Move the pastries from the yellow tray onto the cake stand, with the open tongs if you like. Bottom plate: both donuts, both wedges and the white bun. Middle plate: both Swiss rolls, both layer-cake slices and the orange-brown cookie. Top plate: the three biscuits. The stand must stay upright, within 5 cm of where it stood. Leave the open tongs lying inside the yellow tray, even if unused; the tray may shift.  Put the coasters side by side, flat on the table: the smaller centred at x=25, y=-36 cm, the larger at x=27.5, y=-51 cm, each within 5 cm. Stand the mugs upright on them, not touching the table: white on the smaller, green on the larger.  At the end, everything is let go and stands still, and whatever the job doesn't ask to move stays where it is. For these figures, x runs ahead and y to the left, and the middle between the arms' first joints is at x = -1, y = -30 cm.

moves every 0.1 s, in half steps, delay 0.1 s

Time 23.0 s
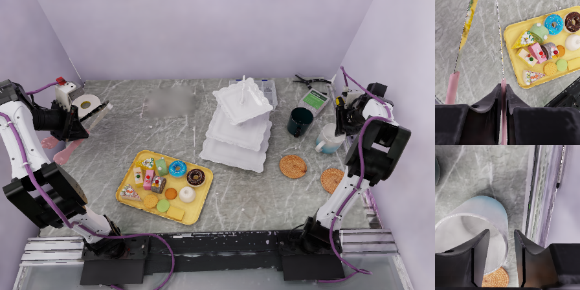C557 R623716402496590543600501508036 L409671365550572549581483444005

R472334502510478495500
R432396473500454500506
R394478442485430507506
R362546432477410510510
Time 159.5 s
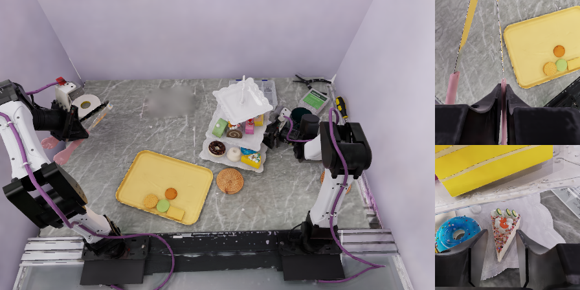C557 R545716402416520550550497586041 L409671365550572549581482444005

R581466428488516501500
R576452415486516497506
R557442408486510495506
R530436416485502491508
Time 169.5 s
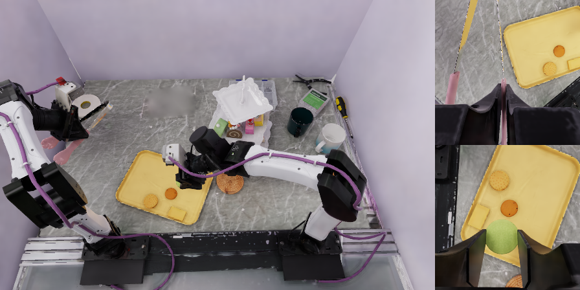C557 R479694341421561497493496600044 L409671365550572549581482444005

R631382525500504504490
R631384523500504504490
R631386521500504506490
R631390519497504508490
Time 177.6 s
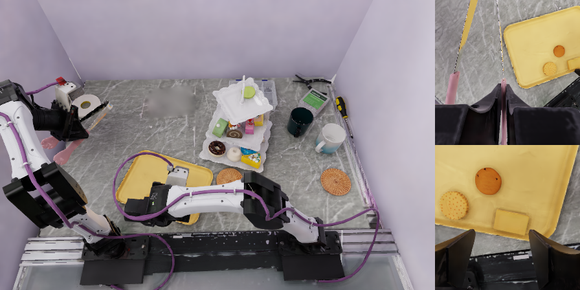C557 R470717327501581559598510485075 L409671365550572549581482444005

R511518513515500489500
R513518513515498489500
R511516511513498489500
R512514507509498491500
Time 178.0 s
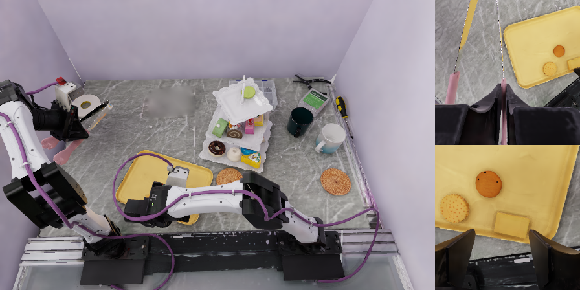C557 R471718328502579562598509485075 L409671365550572549581482444005

R506506504506500494500
R504500502
R504496502
R504496500
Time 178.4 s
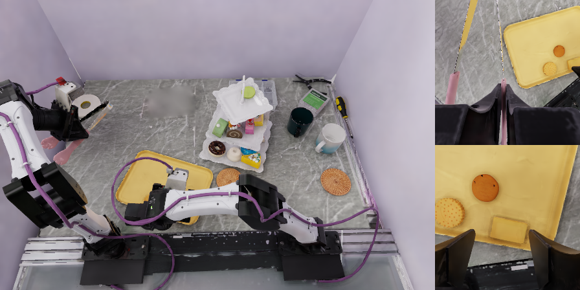C557 R471719329504576565599507485075 L409671365550572549581482444005

R502498498
hold
hold
hold
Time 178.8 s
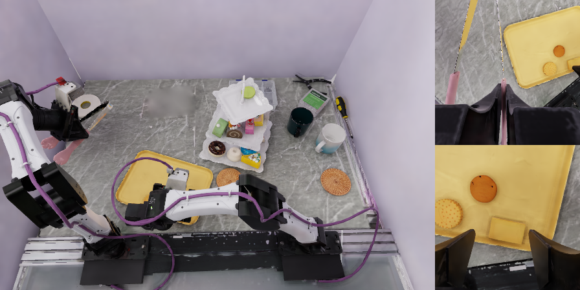C557 R472719329505576565599506485075 L409671365550572549581482444005

R498498498
R496498498
R496498498
R496498498
R496498498
R496498500
R496498500
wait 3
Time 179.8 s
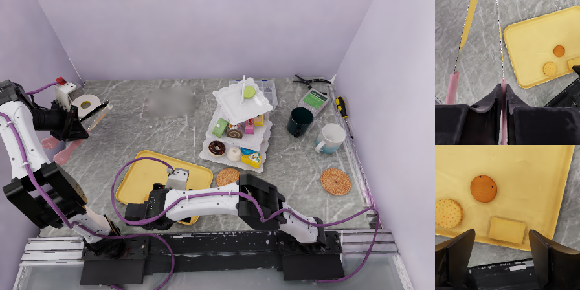C557 R472719329505576565599506485075 L409671365550572549581482444005

hold
R502516496498502496500
R506534494496506494500
R504548494497506492500
R506558494497506492500
R506552494497504492500
R504542494496502494500
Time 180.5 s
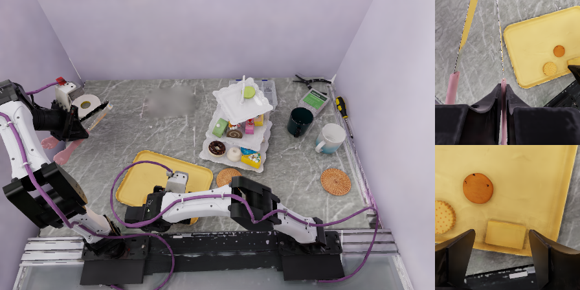C557 R472725329509576565598502483075 L409671365550572549581482444005

R502526494
R498516494
R496508494
R496508496
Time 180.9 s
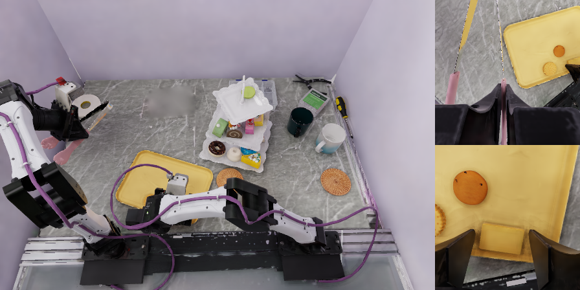C557 R473728329512576564598500483075 L409671365550572549581482444005

R496508494
R496508494
R496508496
R498506496
R498504498
hold
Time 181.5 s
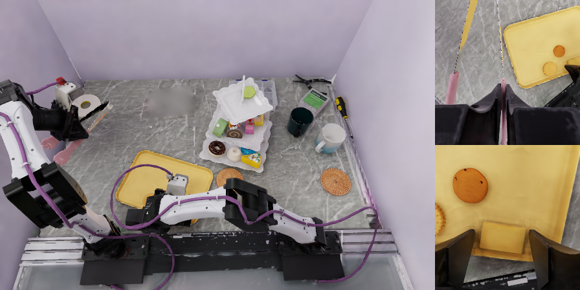C557 R473729329511576564598500482075 L409671365550572549581482444005

hold
hold
hold
R502500500500500500460
R502500500500500500460
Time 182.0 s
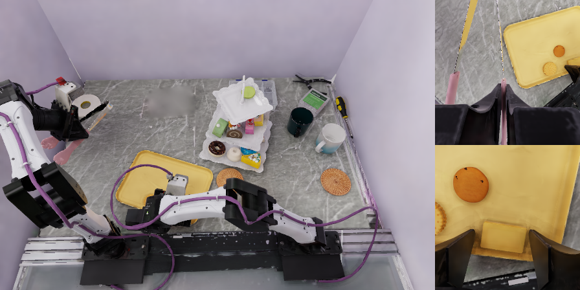C557 R472729329511577563598501482070 L409671365550572549581482444005

R502500500500500500460
R504500500500500500460
R504500500500500500460
R504500500500500498460
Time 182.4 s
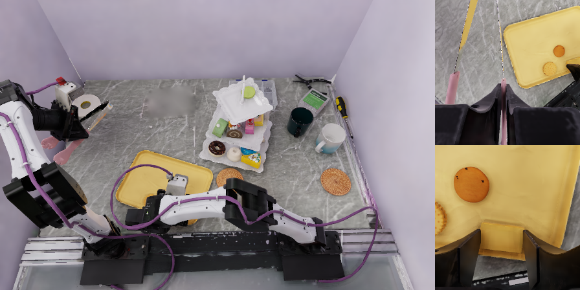C557 R472729329511577563598501482057 L409671365550572549581482444005

R504500500
R504500500
R496454500500500504490
R490406499501500508490
R503354512503500508490
R516308527505500508490
R545286549510500505490
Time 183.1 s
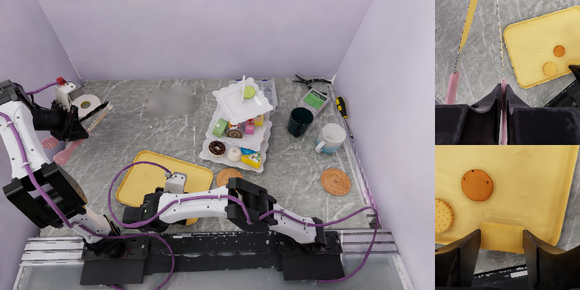C557 R471723329510577563598502482057 L409671365550572549581482444005

R571284573514498499490
R594300589519496493490
R607316602521492487490
R607322600523486488490
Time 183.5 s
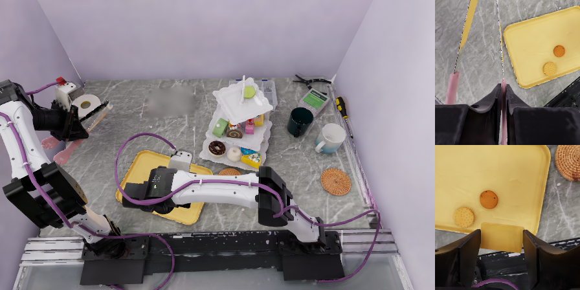C557 R477696335506576565598507482057 L409671365550572549581482444005

R603322596523482490490
R603324598523482490490
R605328600525482492490
R610342612525490490490
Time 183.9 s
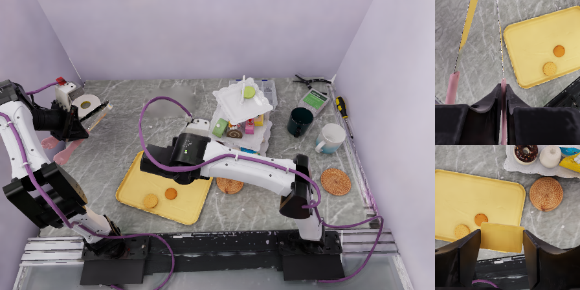C557 R490674347504572569599506488057 L409671365550572549581482444005

R614358618525494490490
R615376629525504490490
R617394633523510490490
R599426627521518489490
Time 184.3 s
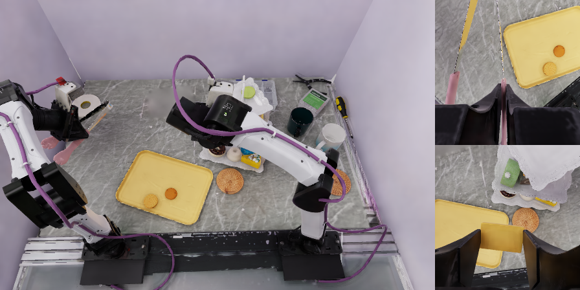C557 R505657364506567574599504488057 L409671365550572549581482444005

R578452620519522493490
R549482598515522493490
R526506582511520493490
R510508557508514495490
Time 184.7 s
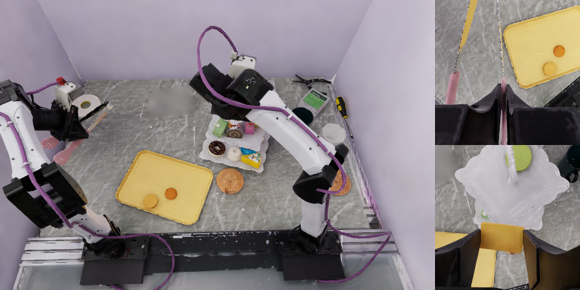C557 R518653380517565574597501477057 L409671365550572549581482444005

R507494541510510499490
R508476527514506503490
R510466523516506505490
R510468523514506503490
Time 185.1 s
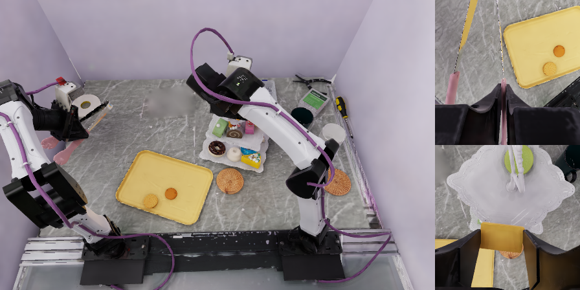C557 R517658383521566572597497475057 L409671365550572549581482444005

R512468523514506503490
R518484527512504503490
R524512530506500498490
R522536536
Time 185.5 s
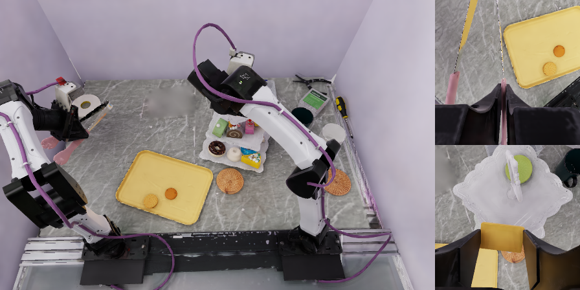C557 R519656386522562575596499472057 L409671365550572549581482444005

R515540539502498500490
R499530540506498504490
R491526537505496508490
R488512523503496508490
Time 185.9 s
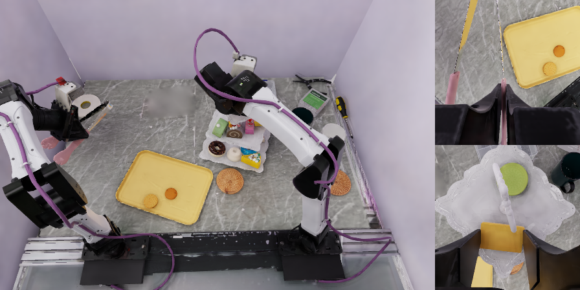C557 R522663392525562575596497471057 L409671365550572549581482444005

R491504511504496506490
R492500499500494506490
R494502496498494504490
R498502494496494502490
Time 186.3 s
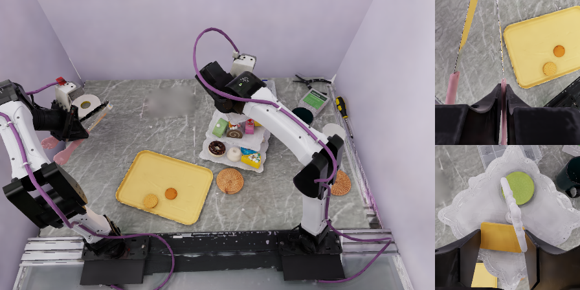C557 R521664395524560576596499470057 L409671365550572549581482444005

R499502492496494502490
R499502492496496504515
R497500492498496504515
R496500496498498504514
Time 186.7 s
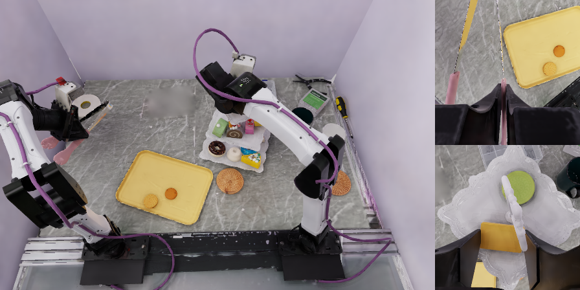C557 R521664394523560576596499472063 L409671365550572549581482444005

R498502498
hold
hold
hold
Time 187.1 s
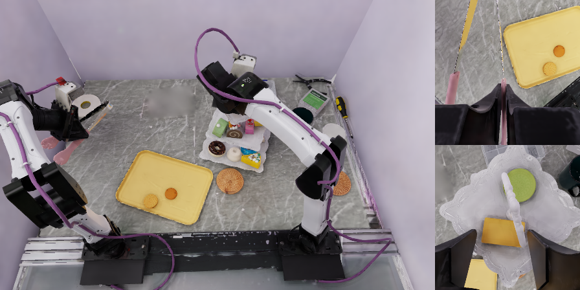C557 R520664394521561576596501473071 L409671365550572549581482444005

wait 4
R496496504
R494492506498500498500
R492460493508500499500
R491436481516500497500
R486426439523500494500
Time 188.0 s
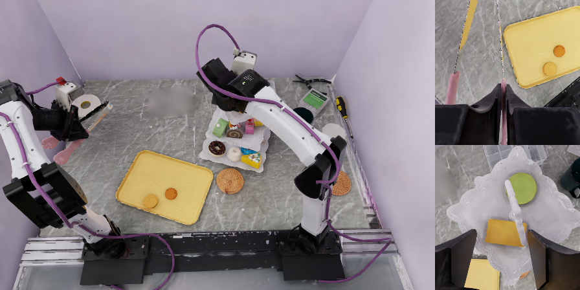C557 R520660394520560577596503473071 L409671365550572549581482444005

R477414402529500492500
R455440370529482490493
R444464362527464492493
R440502381523450494490
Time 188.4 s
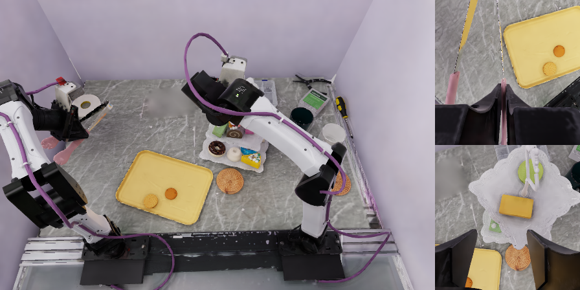C557 R512653380514553583598501482067 L409671365550572549581482444005

R426524409520442499495
R404548437520438503500
R383566448518436507500
R365584448515432511500
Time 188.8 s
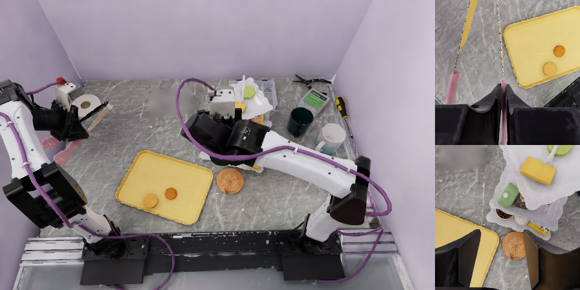C557 R505660363492548588599497510060 L409671365550572549581482444005

R353592447513428515500
R352604445511428517500
R350610445511428519500
R354610445513430521500
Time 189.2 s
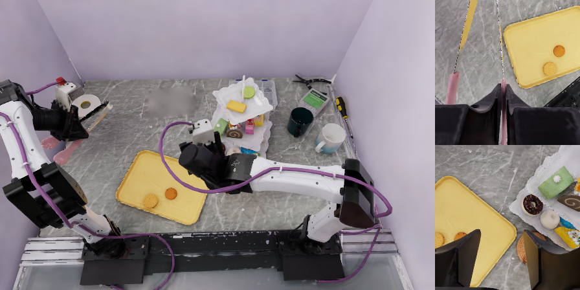C557 R490680356466546582591495540060 L409671365550572549581482444005

R356618444513432521500
R368618444512436523500
R378608445512440527500
R397584453510452527500
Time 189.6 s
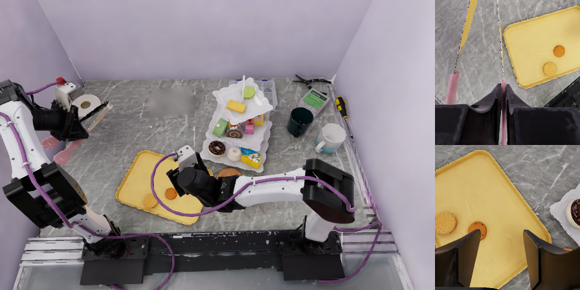C557 R476704350444545570577495564060 L409671365550572549581482444005

R415566460510462527500
R436534471508474527500
R451514480506482527500
R465498483505488520500
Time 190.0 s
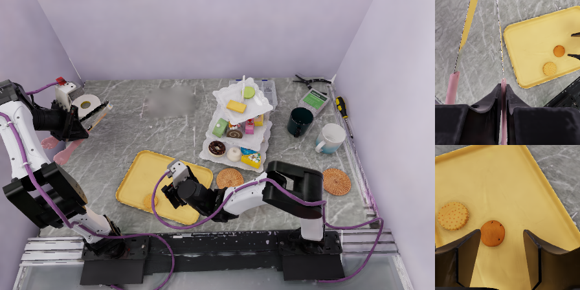C557 R468719346432540562566498575060 L409671365550572549581482444005

R473490486505490516500
R479492486503492510500
R485500485502492506500
R489506485502492504500
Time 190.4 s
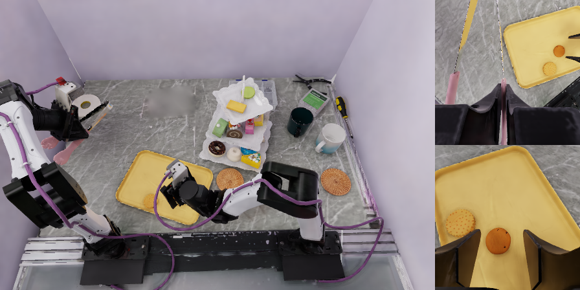C557 R465717346429534561565501576060 L409671365550572549581482444005

R489508483502494504500
R491508485500494502500
R493506487
R497500492
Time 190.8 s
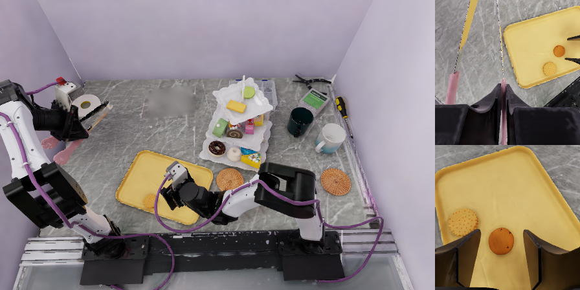C557 R464718345427533560563501577060 L409671365550572549581482444005

R498496498
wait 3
R500518500
R498536500500500496500
R498550500
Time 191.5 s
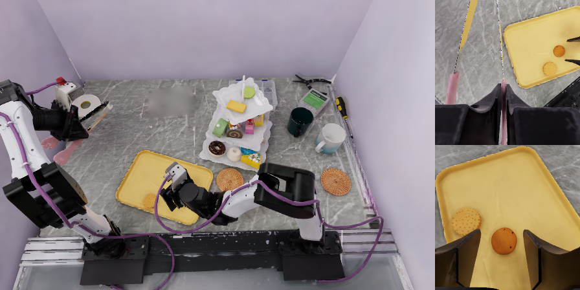C557 R463718344426533559563502578060 L409671365550572549581482444005

R498558500498500494500
R500546502500500496500
R500534502500502498500
R498516502
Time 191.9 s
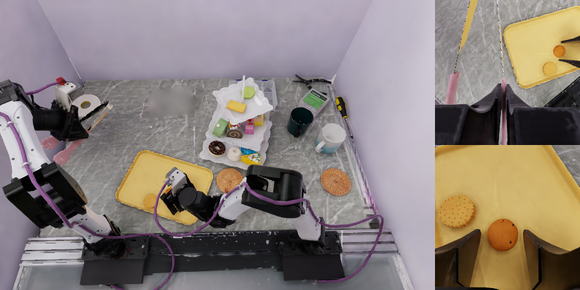C557 R464727344427537558562500578060 L409671365550572549581482444005

R498506502
R500506502
R502506504
R502506504
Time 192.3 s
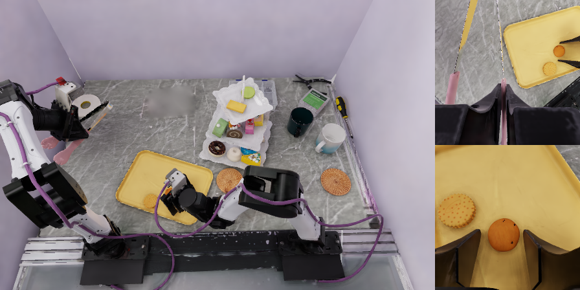C557 R464728344427536558562500578060 L409671365550572549581482444005

R502506504
R502506504
R502506504
R504506502
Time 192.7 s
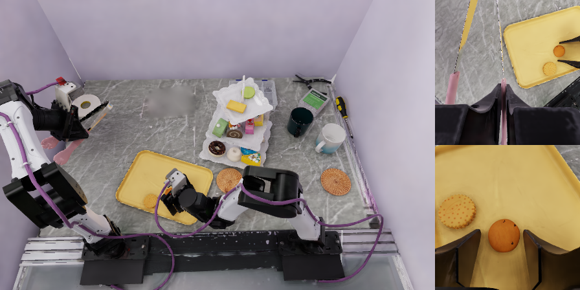C557 R463728344427535558562500578060 L409671365550572549581482444005

R504506502
R504506502
R504504502
R504506502
R504504502
R502504502
R502504502
R502504502
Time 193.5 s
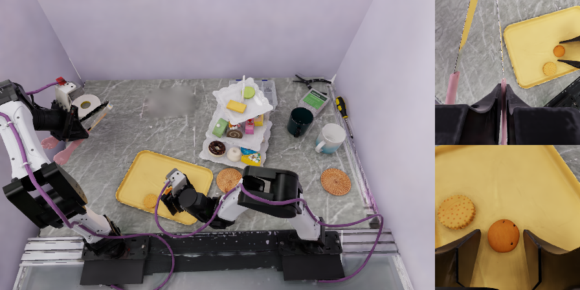C557 R463728344427535559563500578060 L409671365550572549581482444005

R502504500
R502504500
R502504500
R502504500
R502504500
R502504500
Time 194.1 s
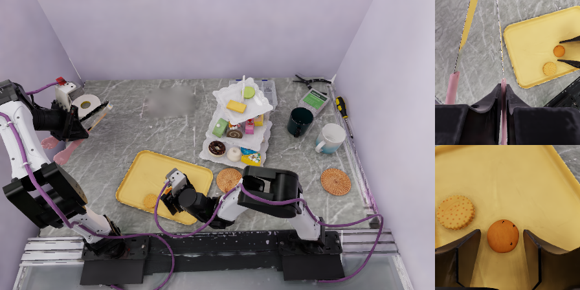C557 R463728344427535559563500578060 L409671365550572549581482444005

R502504500
R502504500
R502502500500498498460
R500500500500498498460
R500500500500498498460
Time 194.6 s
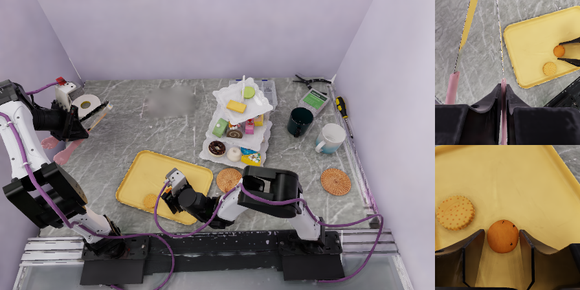C557 R463728344427535559563500578046 L409671365550572549581482444005

R500500500500498500460
R500500500500498500460
R500500500500498500460
R492454499500498504490
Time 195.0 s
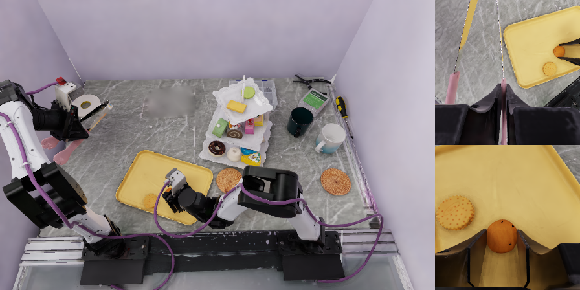C557 R463728344428535559563500577042 L409671365550572549581482444005

R484410501501498508490
R522376508500508504490
R555346518499516508490
R592332533501532514490
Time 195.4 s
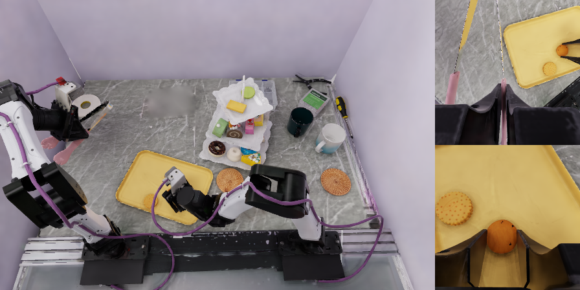C557 R466724344430541559563497577042 L409671365550572549581482444005

R629350545503546516490
R654390555501556510490
R666414558500560506490
R666416558500562506490
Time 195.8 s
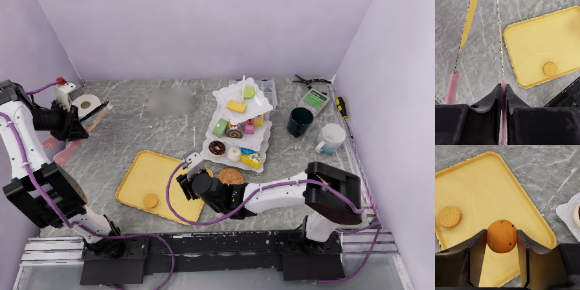C557 R482702348439537570575499566042 L409671365550572549581482444005

R666410556501562508490
R665400554503562510490
R663396554505562512490
R665404554503562508490
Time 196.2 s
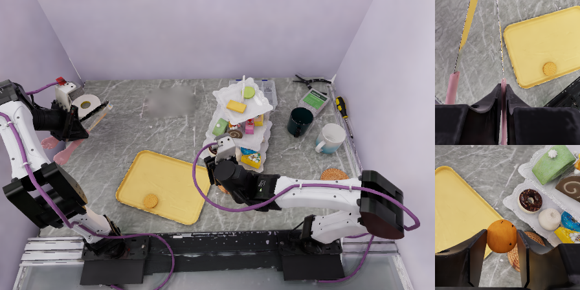C557 R506689356460537584590499543042 L409671365550572549581482444005

R661404554505560508490
R628444559504550506490
R600488563504538504490
R550520556504522504490
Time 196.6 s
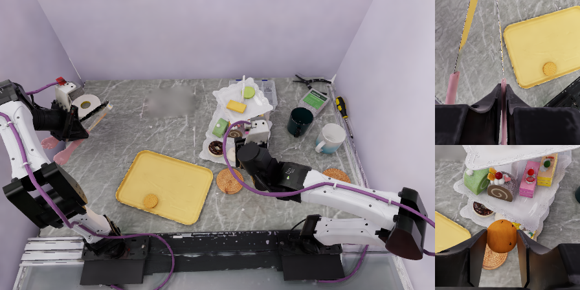C557 R529680365484537591598498518042 L409671365550572549581482444005

R515532549504510506490
R488516531507500509490
R476490522511496515490
R479472517513496517490
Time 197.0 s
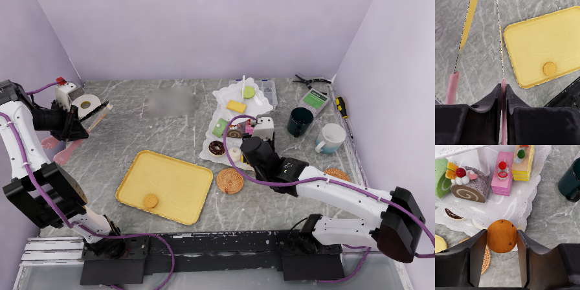C557 R535688370495542591599493509042 L409671365550572549581482444005

R483468515513498519490
R485472513513498517490
R485472511513498517490
R486488525511500515490
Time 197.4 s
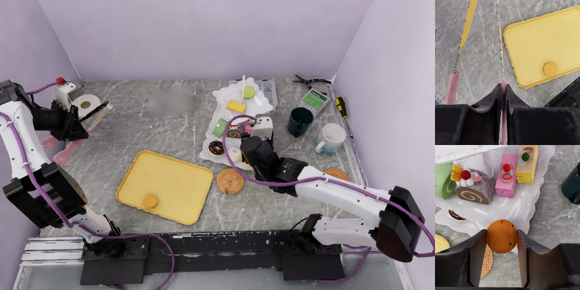C557 R534687371493540591599494510042 L409671365550572549581482444005

R487506539509500513490
R487524547507500511490
R484540549506498506490
R481534541506496506490
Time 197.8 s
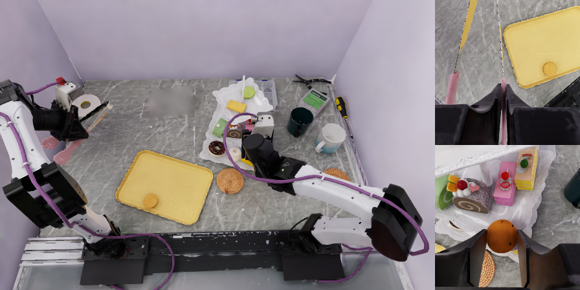C557 R534690376493538592600497509042 L409671365550572549581482444005

R479522535507496509490
R480502525509496511490
R483498515507496509490
R487496507504498504490
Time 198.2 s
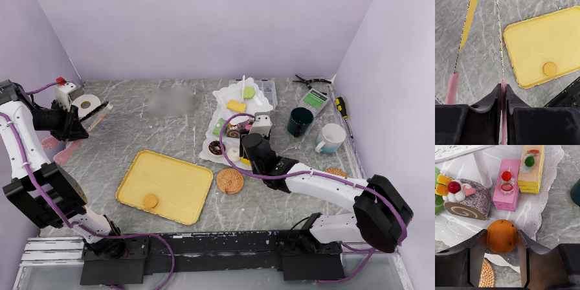C557 R533695380492537592600498509042 L409671365550572549581482444005

R490496505
R492496505
R494496506
R496496506502500504514
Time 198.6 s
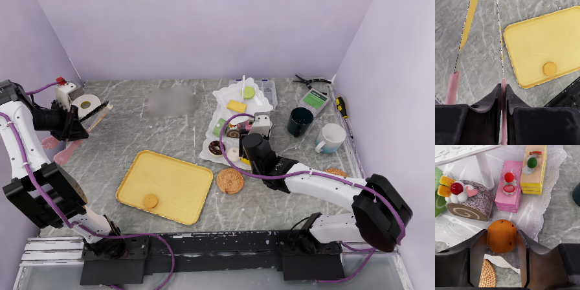C557 R533695380491537593600499510042 L409671365550572549581482444005

R496496504502500502514
R498496502502500502514
R496496502
R500496502
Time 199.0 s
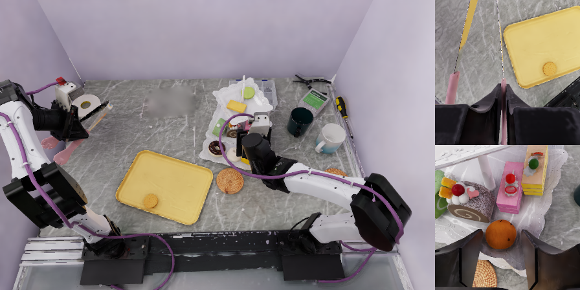C557 R532695381491536593600499510055 L409671365550572549581482444005

R500496500
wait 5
R496468504504500504500
R491440507507500509500
R492424499509500509500
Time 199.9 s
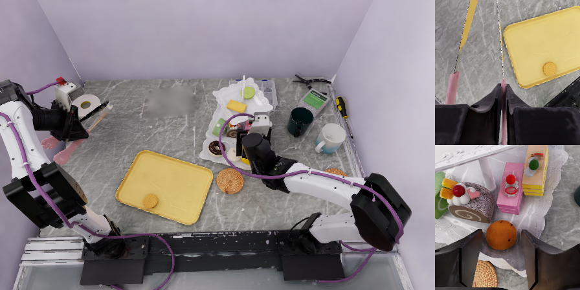C557 R532694381491536593600500510055 L409671365550572549581482444005

R493416489510500507500
R505410456508500505500
R511406427
R479418404500476496505
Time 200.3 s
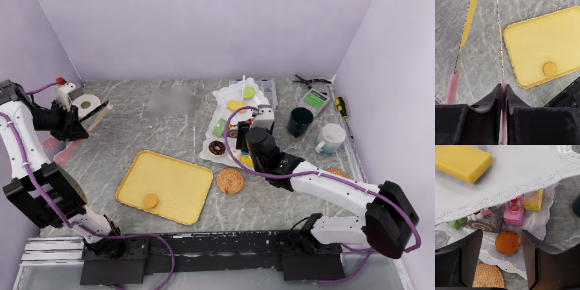C557 R530681379488529595599505511055 L409671365550572549581482444005

R451434396498456494505
R420506410491436481509
R395566422484420469505
R372572435486410469500
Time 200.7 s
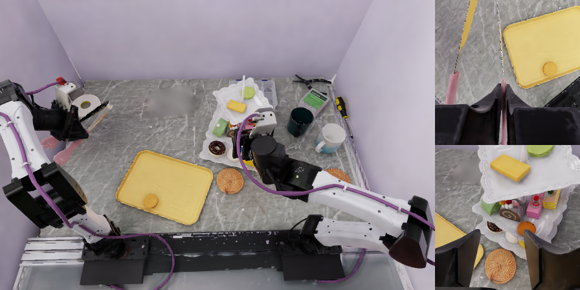C557 R521670365465527590593506535065 L409671365550572549581482444005

R356560436490402475500
R349546431495396484500
R343532431497394492500
R341526428500392494500
